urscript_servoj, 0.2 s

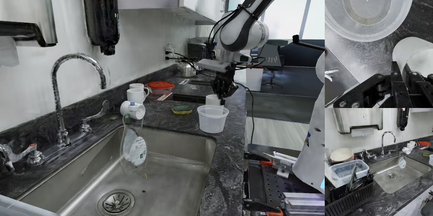R joints -31 -14 -5 -159 -2 146 91, 314 -229 224, 2 -2 -100, 80 -60 3, 6. Camera 263 647 487, 32 -89 -33, -94 -34 0
servoj([-0.5496, -0.2527, -0.0892, -2.7708, -0.0410, 2.5547, 1.5932])
rq_move(237)

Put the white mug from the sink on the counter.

servoj([-0.5462, -0.2596, -0.0926, -2.7734, -0.0326, 2.5482, 1.5820])
rq_move(255)
